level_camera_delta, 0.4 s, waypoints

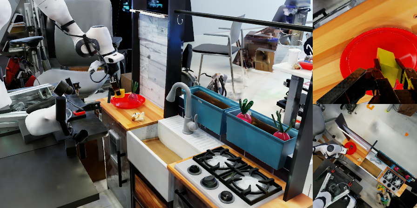R -196 560 1460, 23 97 1, -8 1 100, 27. Camera 735, 0 39 92, 100 0 0

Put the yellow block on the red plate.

R501523508501501499473
